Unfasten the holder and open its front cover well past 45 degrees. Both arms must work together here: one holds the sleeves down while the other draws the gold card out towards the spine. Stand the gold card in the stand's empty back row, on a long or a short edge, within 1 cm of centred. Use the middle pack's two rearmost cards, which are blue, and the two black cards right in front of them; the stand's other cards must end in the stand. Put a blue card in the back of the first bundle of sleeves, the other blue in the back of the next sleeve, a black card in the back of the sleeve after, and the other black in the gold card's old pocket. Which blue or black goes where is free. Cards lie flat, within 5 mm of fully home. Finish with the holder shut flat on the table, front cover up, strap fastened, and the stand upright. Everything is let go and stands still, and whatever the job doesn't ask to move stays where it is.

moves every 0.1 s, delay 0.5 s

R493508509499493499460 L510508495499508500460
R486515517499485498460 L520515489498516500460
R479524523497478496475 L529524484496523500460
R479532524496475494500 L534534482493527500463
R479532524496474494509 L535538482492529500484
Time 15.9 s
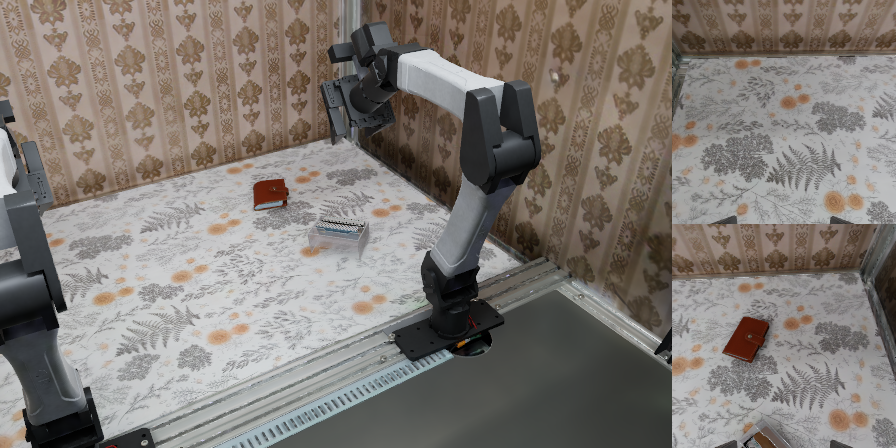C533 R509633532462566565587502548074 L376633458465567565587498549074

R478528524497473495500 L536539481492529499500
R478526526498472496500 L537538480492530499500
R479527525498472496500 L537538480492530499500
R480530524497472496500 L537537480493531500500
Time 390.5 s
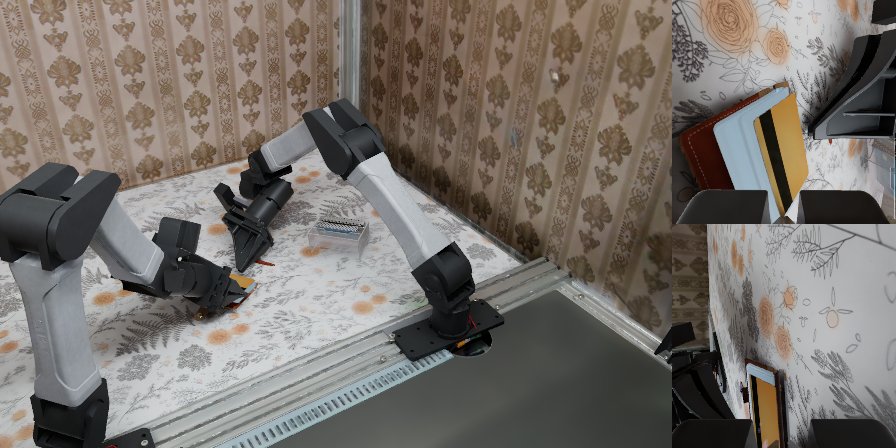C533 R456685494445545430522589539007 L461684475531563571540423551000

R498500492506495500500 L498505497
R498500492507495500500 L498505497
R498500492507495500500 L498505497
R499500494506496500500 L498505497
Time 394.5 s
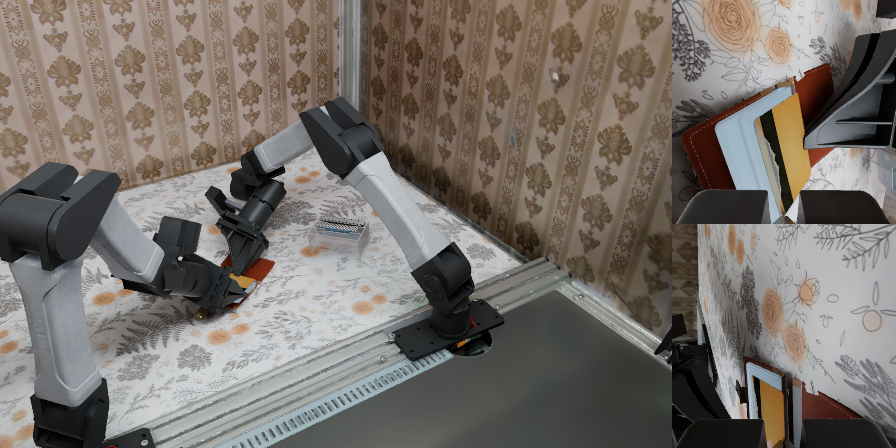C533 R455686490449550429521586546001 L461684475531564570540424552000

L499493501
L500493502
L500493503
L500493503
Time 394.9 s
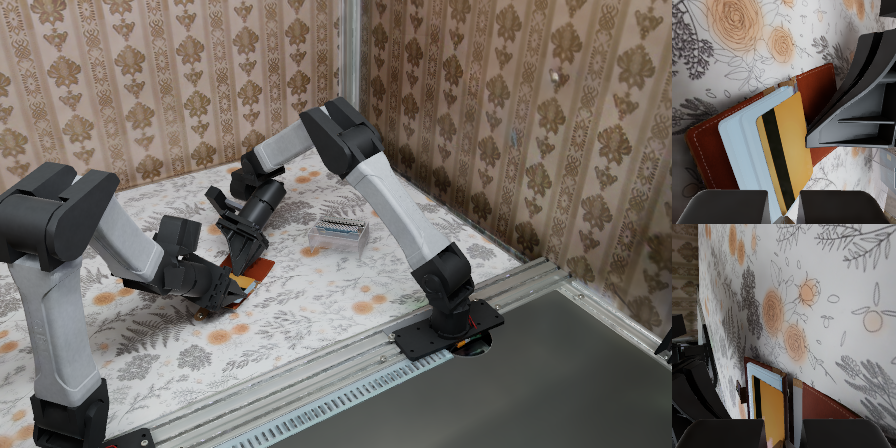C533 R455686490449549429521587546001 L461684474531565569540425552000

L500494503
L500494504
L501495504
L501495504
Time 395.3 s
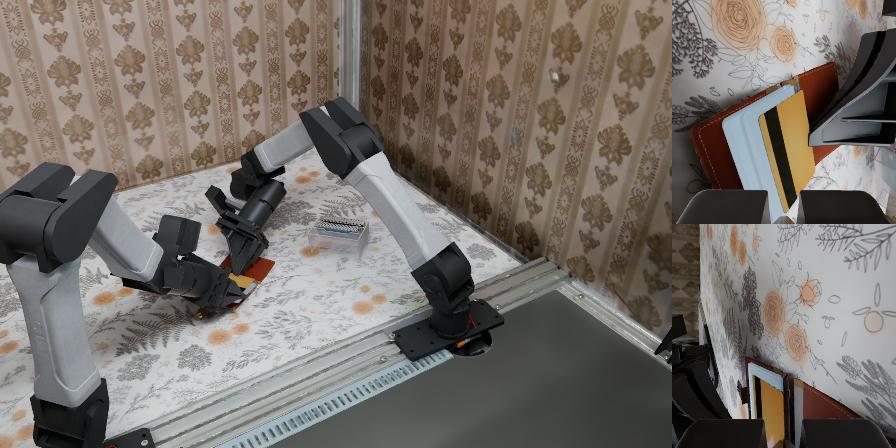C533 R455685490449549429520587545001 L460684474531566568541426553000

L500495504
L501495504
L501495504
L501495504
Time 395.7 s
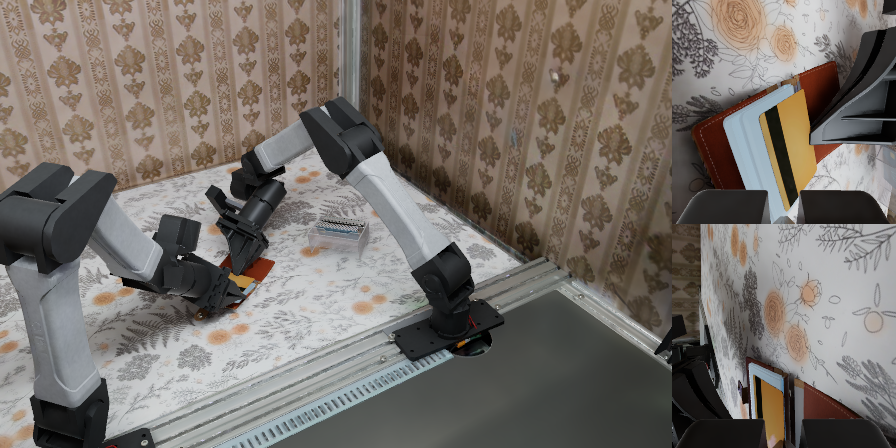C533 R455685490449549429520587545001 L460684473531566568542426553000

L501495503
L500495503
L500496503
L501496503
L501496502
L501496502
L502496502
L502496502
L502497502
L502497501
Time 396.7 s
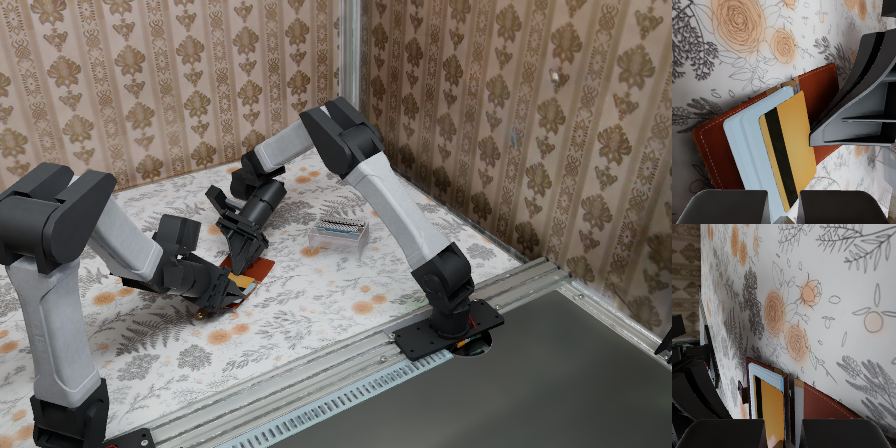C533 R455685490449549429520587545001 L460684473530566569542426553000

L502497501
L502497501
L502498501
L501498501
L501499502
L501499501
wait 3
R500500501
R501500503
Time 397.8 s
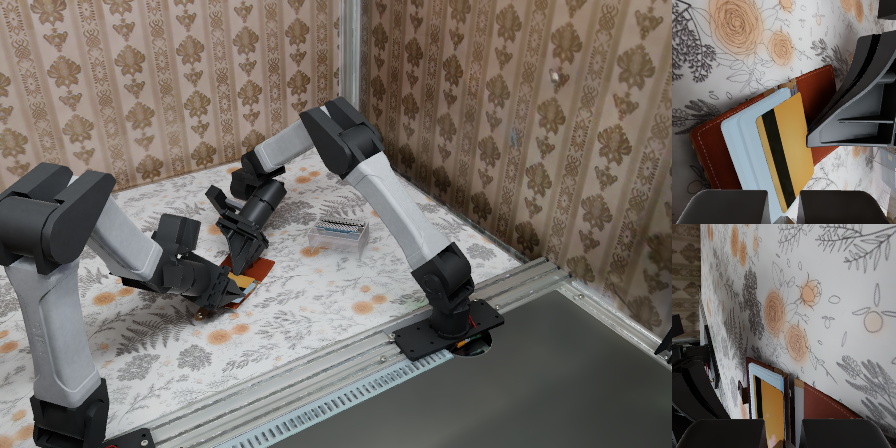C533 R455685490449549429520587545001 L460684474530566569542426552000

R501500504
R501500506
R500501507
R499501508
R500503508
R500503508
R500503508
R500503508
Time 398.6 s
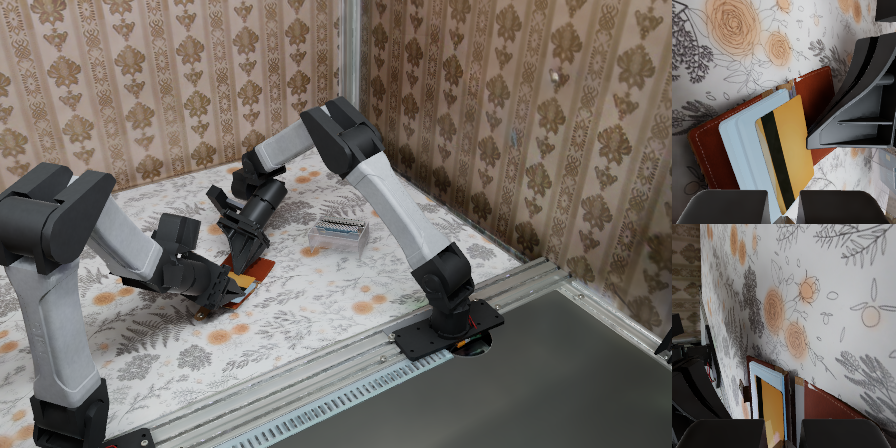C533 R455685490449549429521587544001 L460683474530565570542426552000

R500503508
R501503508
R500503507
R500503506
